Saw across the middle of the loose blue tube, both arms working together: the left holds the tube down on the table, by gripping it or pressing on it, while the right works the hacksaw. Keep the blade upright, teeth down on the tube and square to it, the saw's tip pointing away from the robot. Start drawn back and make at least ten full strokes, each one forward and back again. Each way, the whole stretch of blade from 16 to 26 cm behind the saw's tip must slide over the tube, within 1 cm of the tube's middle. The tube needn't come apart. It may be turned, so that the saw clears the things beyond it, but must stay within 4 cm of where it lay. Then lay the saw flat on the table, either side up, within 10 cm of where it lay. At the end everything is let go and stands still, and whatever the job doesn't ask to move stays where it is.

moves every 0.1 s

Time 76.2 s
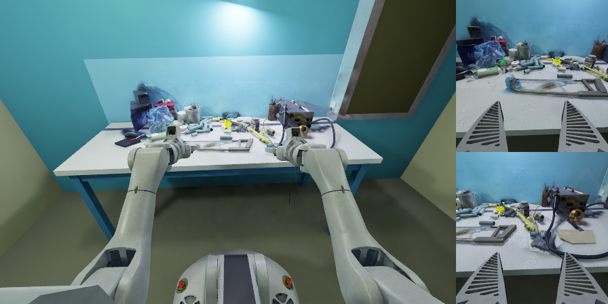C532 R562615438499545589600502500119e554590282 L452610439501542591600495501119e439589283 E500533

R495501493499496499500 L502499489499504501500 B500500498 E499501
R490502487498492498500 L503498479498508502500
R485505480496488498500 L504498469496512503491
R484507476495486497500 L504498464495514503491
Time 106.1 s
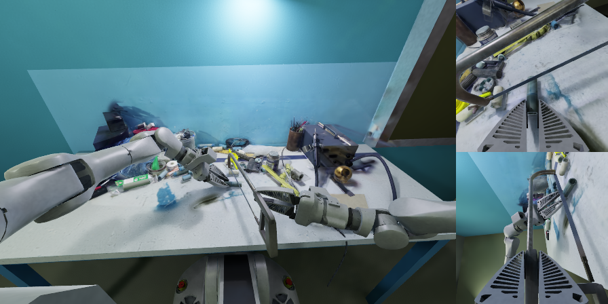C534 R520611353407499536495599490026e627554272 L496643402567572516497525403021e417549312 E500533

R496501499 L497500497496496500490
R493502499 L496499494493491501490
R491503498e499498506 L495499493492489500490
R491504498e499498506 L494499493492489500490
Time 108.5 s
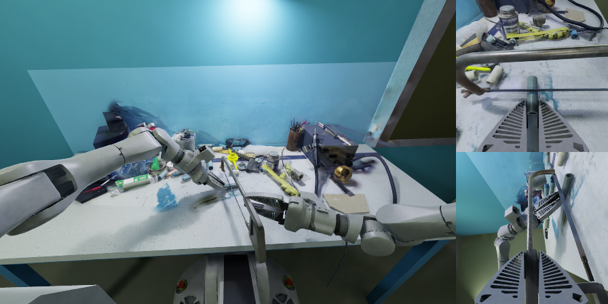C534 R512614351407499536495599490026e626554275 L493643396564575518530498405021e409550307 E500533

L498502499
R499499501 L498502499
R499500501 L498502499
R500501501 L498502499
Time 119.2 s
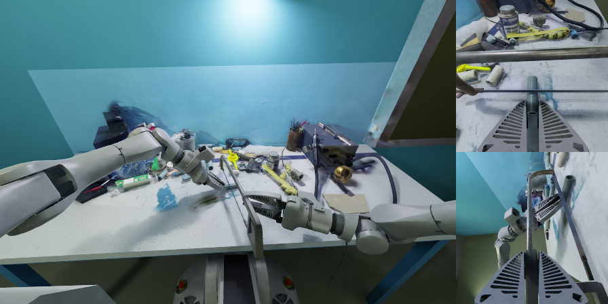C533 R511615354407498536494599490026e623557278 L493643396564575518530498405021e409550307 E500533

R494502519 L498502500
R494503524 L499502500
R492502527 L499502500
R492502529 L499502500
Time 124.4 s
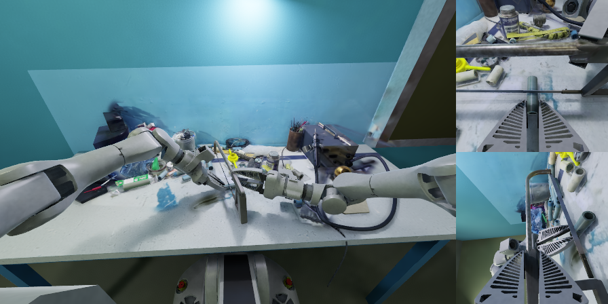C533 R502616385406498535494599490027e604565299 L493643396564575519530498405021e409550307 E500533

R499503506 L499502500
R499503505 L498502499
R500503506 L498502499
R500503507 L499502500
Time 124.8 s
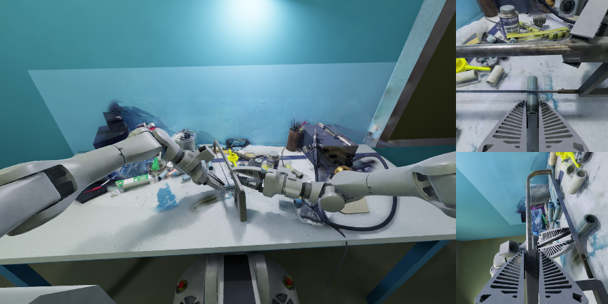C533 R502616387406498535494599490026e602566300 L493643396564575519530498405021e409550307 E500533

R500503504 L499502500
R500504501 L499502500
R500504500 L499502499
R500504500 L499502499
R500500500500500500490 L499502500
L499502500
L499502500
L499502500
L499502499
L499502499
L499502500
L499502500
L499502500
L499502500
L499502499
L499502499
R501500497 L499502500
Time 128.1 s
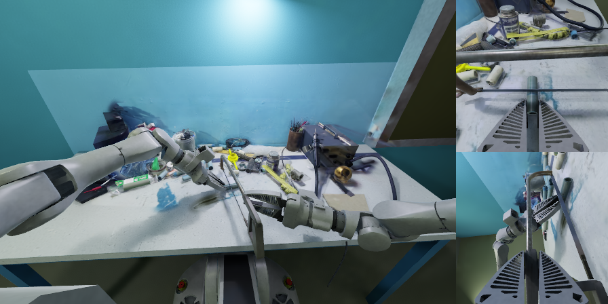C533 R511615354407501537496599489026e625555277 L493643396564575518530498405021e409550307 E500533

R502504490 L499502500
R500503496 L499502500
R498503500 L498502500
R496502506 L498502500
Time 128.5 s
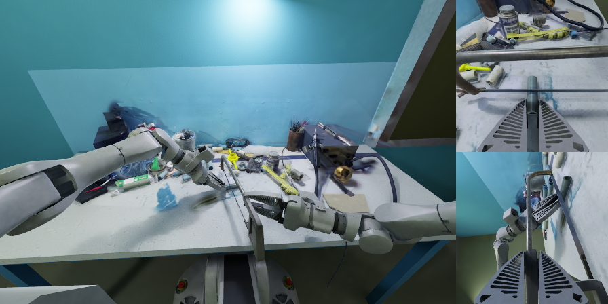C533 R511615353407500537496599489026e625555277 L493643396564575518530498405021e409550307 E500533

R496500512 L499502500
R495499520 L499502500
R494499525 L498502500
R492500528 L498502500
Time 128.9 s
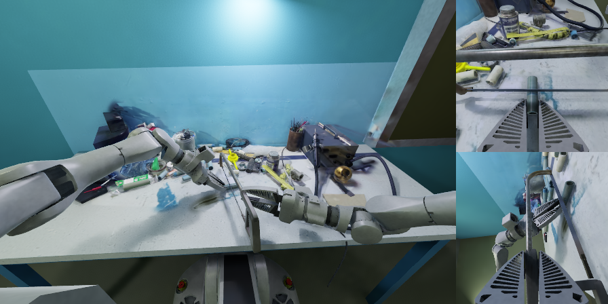C533 R509615361407501537496599488026e622556282 L493643396564575518530498405021e409550307 E500533

R491498530 L499502500
R491496531 L499502500
R490497532 L498502500
R490498533 L498502500
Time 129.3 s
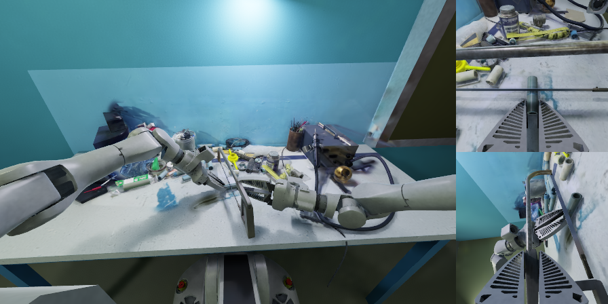C533 R506615372407501537497599488026e616559289 L493643396564575518530498405021e409550307 E500533

R490500532 L499502500
R491500529 L499502500
R492500526 L498502500
R493499521 L498502500
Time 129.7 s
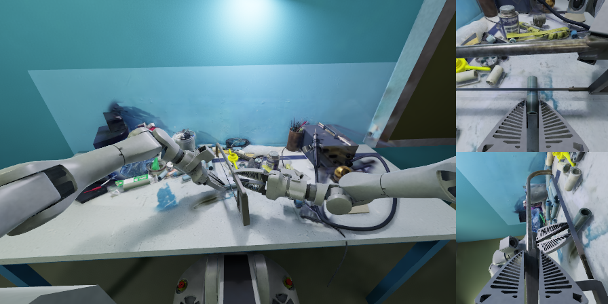C533 R503615383407501536497599488026e609562297 L493643396564575518530498405021e409550307 E500533

R494499517 L499502500
R496497512 L499502500
R498498509 L498502500
R500500503 L498502500
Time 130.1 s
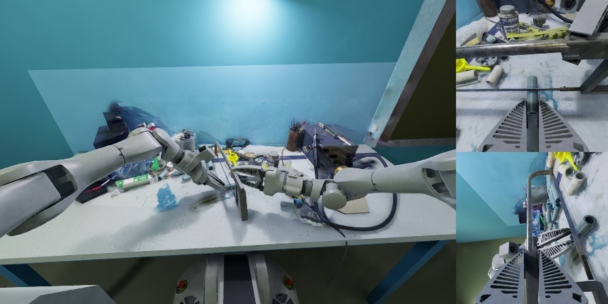C533 R502615387407501536497599488026e605563299 L493643396564575518530498405021e409550307 E500533

R501500499 L499502500
R503502492 L499502500
R505504487 L499502500
R506505480 L498502500
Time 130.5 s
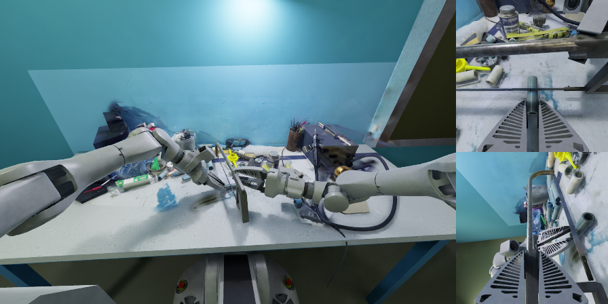C533 R503615384407500537496599489026e608562297 L493643396564575518530498405021e409550307 E500533

R507506476 L498502500
R509506472 L499502500
R510505469 L499502500
R510504467 L498502500
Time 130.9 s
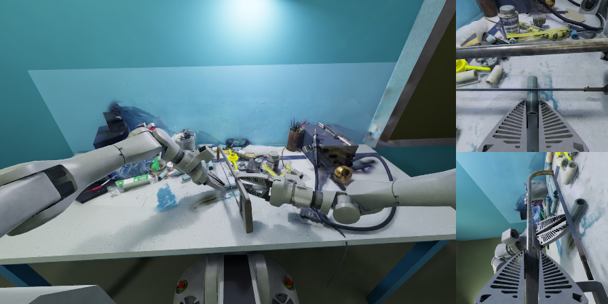C533 R506615374407500537495599489026e615560291 L493643396564575518530498405021e409550307 E500533

R510505467 L498502500
R509503468 L499502500
R509501469 L499502500
R508502471 L498502500
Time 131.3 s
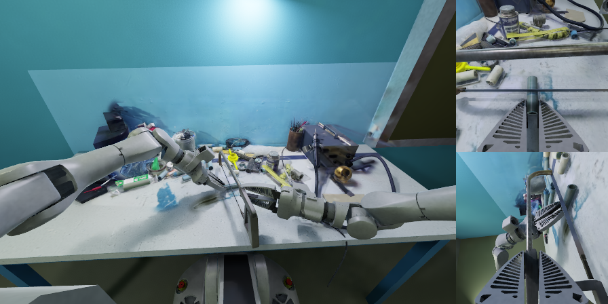C533 R509615361407500536496599489026e622557282 L493643396564575518530498405021e409550307 E500533

R508502475 L498502500
R506503479 L499502500
R505504481 L499502500
R503504486 L498502500
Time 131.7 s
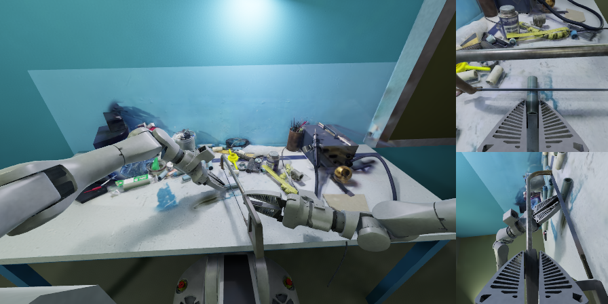C533 R511615354407500537496599489026e625555277 L493643396564575518530498405021e409550307 E500533

R502505490 L498502500
R500504496 L499502500
R498503499 L499502500
R496502506 L498502500
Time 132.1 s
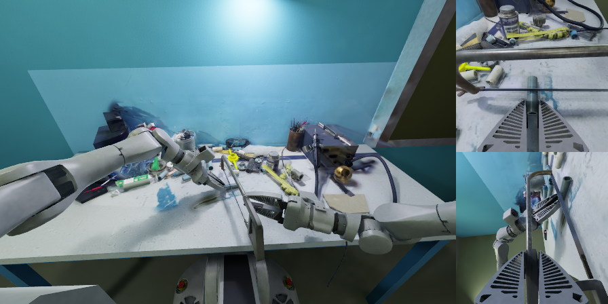C533 R511616353407500537496599489026e625555277 L493643396564575518530498405021e409550307 E500533

R495501512 L498502500
R495500519 L499502500
R494500524 L499502500
R492499528 L498502500
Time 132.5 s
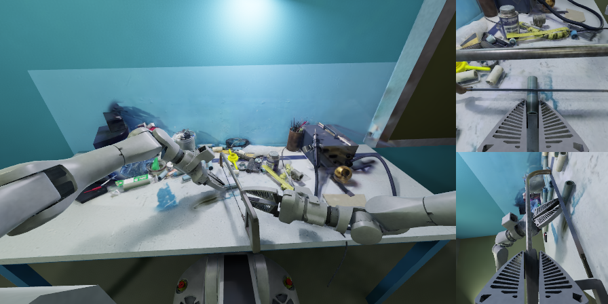C533 R509616361407501537496599488027e622557282 L493643396564575518530498405021e409550307 E500533

R491498530 L498502500
R491499532 L499502500
R491499533 L499502500
R491499532 L498502500
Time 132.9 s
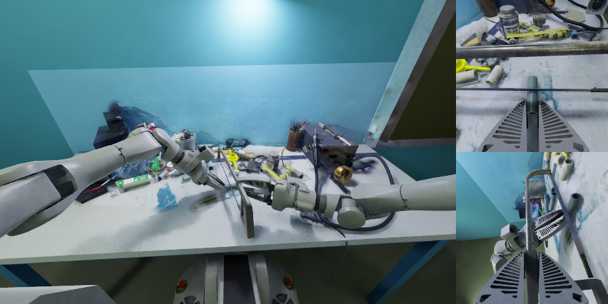C533 R506616373407501537496599488027e616559289 L493643396564575518530498405021e409550307 E500533

R491501529 L498502500
R493501519 L499502500
R494501515 L499502500
R496501515 L498502500
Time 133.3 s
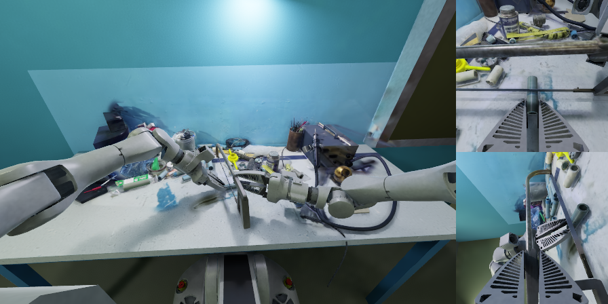C533 R504616380407501536496599488027e611561295 L493643396564575518530498405021e409550307 E500533

R496503515 L498502500
R497505509 L499502500
R497504507 L499502500
R498503507 L498502500
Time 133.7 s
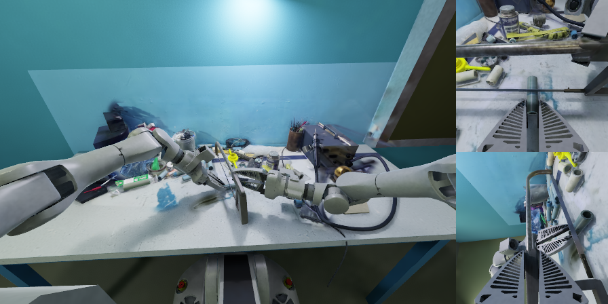C533 R502616384407500536496599489027e607563298 L493643396564575518530498405021e409550307 E500533

R498503507 L498502500
R499503506 L499502500
R499502505 L499502500
R499502506 L498502500
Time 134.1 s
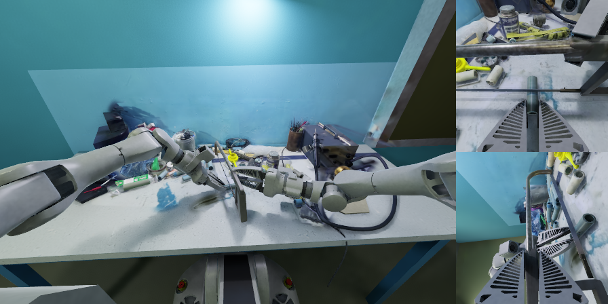C533 R502616386407500536496599488026e605564299 L493643396564575518530498405021e409550307 E500533

R500502507 L498502500
R500502505 L499502500
R500502502 L499502500
R500502500 L499502500
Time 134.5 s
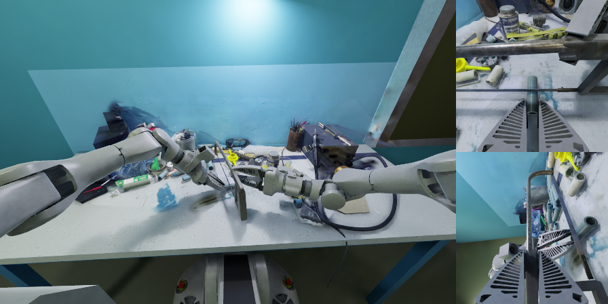C533 R502615388407501536496599489026e604564300 L493643396564575518530498405021e409550307 E500533

R500503500 L499502500
R500500500 L498502500
L498502500
L499502500
L499502500
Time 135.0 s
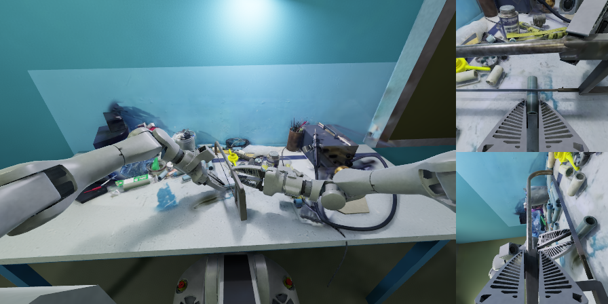C533 R502615388407501536496599488026e605564299 L493643396564575518530498405021e409550307 E500533

L498502500
L498502500
L499502500
L499502500
L498502500
L499502500
L499502500
L498502500
R501500498 L499502500
R502500496 L499502500
R504501490 L498502500
R505501486 L499502500
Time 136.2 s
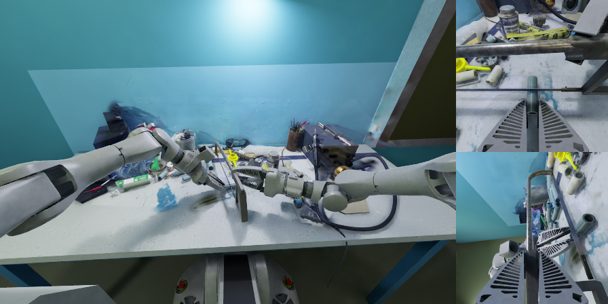C533 R503615385407501536496599489026e607563298 L493643396564575518530498405021e409550307 E500533

R507502481 L499502500
R508503477 L498502500
R509504473 L499502500
R509503470 L499502500
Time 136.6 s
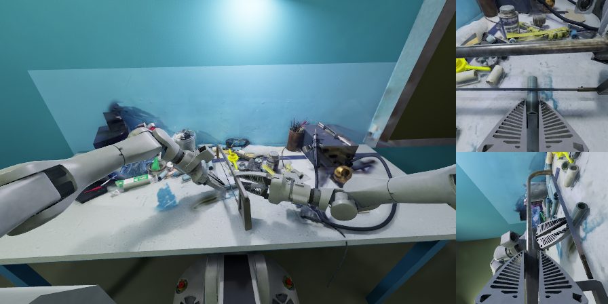C533 R505615377407500537496599489026e613561292 L493643396564575518530498405021e409550307 E500533

R509502468 L498502500
R510501468 L498502500
R510501468 L499502500
R509500469 L499502500
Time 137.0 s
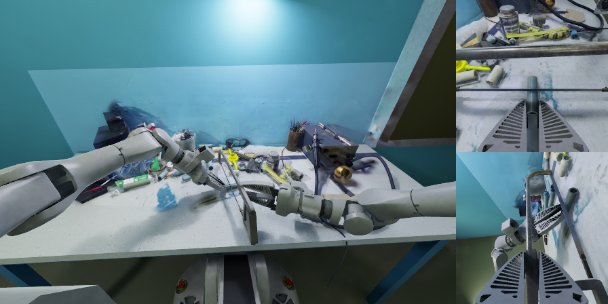C533 R509616364407501536497599489026e620557284 L493643396564575518530498405021e409550307 E500533

R508500472 L498502500
R508499475 L498502500
R506500479 L499502500
R505501481 L499502500
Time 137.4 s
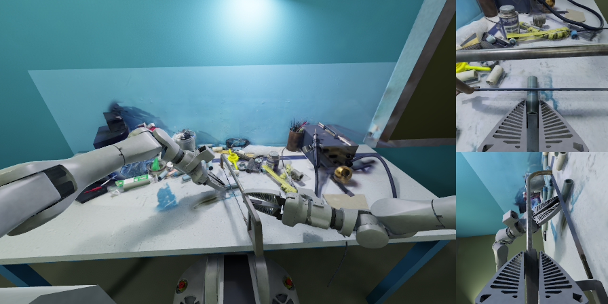C533 R511615355407501536497599489026e624555278 L493643396564575518530498405021e409550307 E500533

R503503486 L498502500
R502503490 L498502500
R500503495 L499502500
R499502499 L499502500
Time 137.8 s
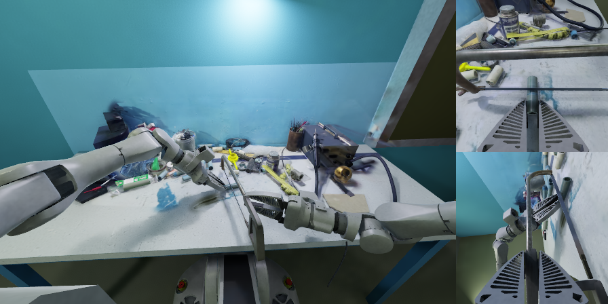C533 R512616353407501537497599489026e625555276 L493643396564575518530498405021e409550307 E500533

R497500506 L499502500
R495497511 L498502500
R494497519 L498502500
R493498524 L499502500
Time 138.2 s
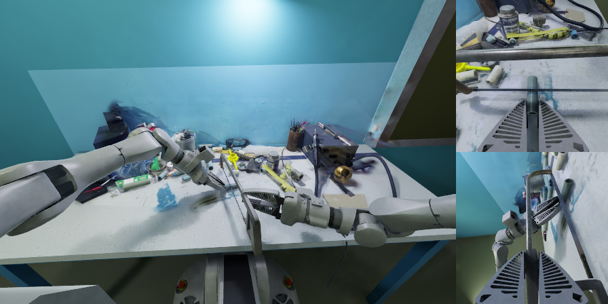C533 R510615358407501536497599488026e623556280 L493643396564575518530498405021e409550307 E500533

R492500527 L499502500
R491500529 L499502500
R491501531 L498502500
R491502531 L498502500
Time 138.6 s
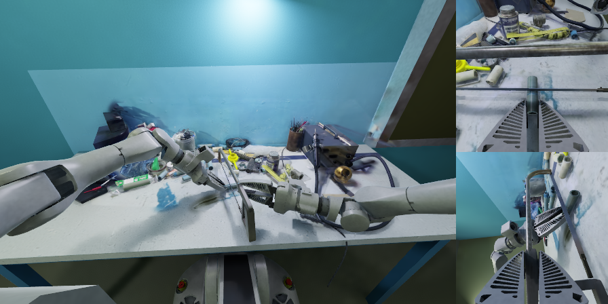C533 R507616370407501536497599489026e618559288 L493643396564575518530498405021e409550307 E500533

R491500531 L499502500
R491500530499499500490 L499502500
R491502527 L499502500
R492502525 L499502500
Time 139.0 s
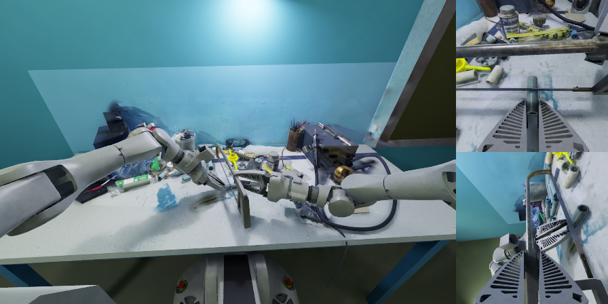C533 R504616381407501536497599488026e610561296 L493643396564575518530498405021e409550307 E500533

R493501520 L498502500
R495500517 L499502500
R496499511 L499502500
R498500507 L498502500
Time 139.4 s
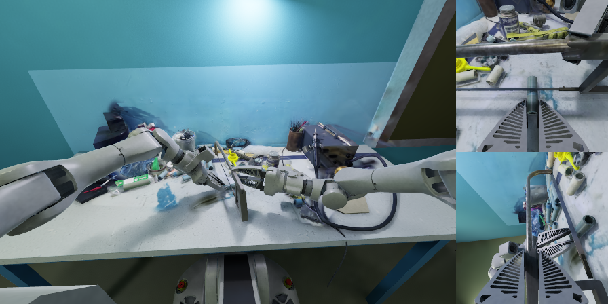C533 R502615387407502535498599488026e605563299 L493643396564575518530498405021e409550307 E500533

R500502501 L499502500
R501502497 L499502500
R503502491 L499502500
R505503485 L499502500
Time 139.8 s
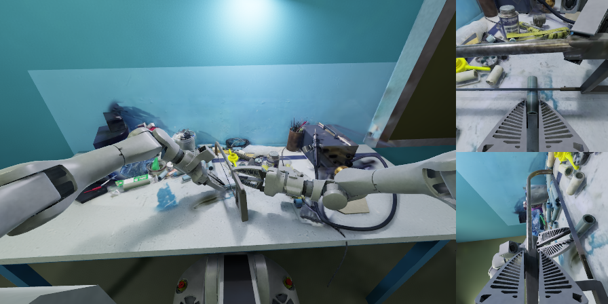C533 R503615386407501536497599488026e606563298 L493643396564575518530498405021e409550307 E500533

R507504480 L499502500
R507505476 L498502500
R508506472 L498502500
R509505469 L499502500
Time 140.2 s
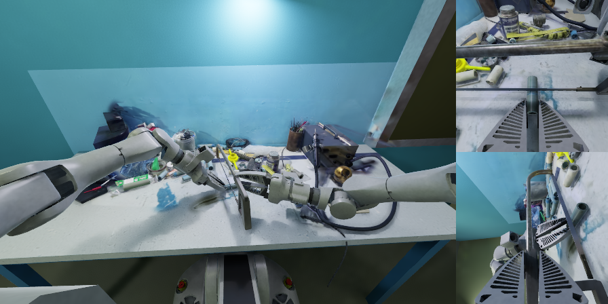C533 R505615377407501536496599489026e613561293 L493643396564575518530498405021e409550307 E500533

R510504467 L499502500
R510503466 L499502500
R510503467 L499502500
R510501468 L498502500
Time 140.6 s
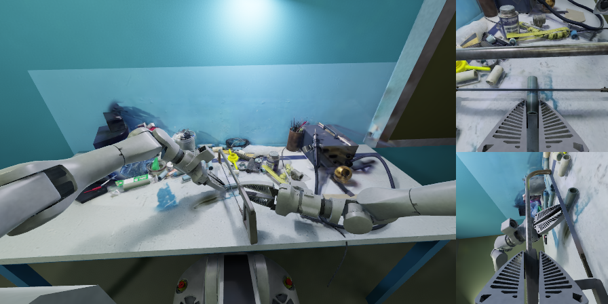C533 R509616364407501536497599489027e620558285 L493643396564575518530498405021e409550307 E500533

R509500471 L498502500
R508501474 L499502500
R506502479 L499502500
R505502481 L499502500
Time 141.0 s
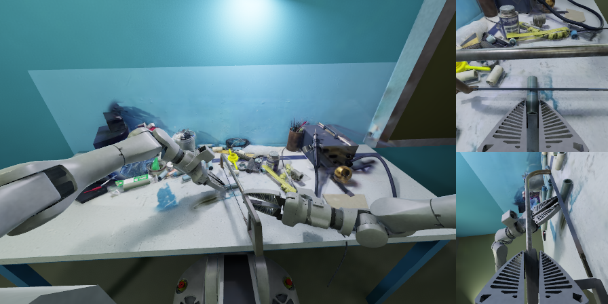C533 R511616355407502536497599489027e624555279 L493643396564575518530498405021e409550307 E500533

R503503486 L498502500
R502503490 L498502500
R500503495 L499502500
R498503499 L499502500
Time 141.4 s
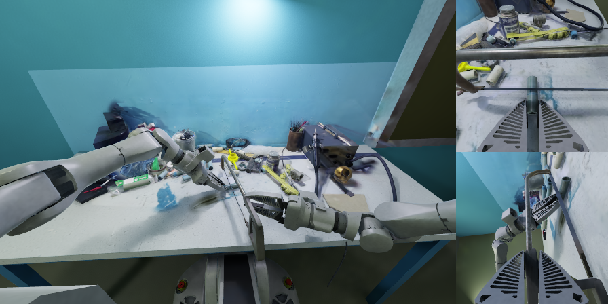C533 R512616353407501536497599489027e625555277 L493643396564575518530498405021e409550307 E500533

R496501505 L499502500
R495498511 L498502500
R495498518 L498502500
R494498524 L499502500
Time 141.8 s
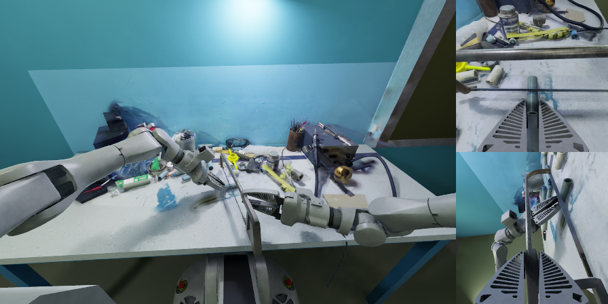C533 R510616358407502536497599488027e623556280 L493643396564575518530498405021e409550307 E500533

R492498528 L499502500
R491499529 L499502500
R491499531 L499502500
R491498532 L499502500
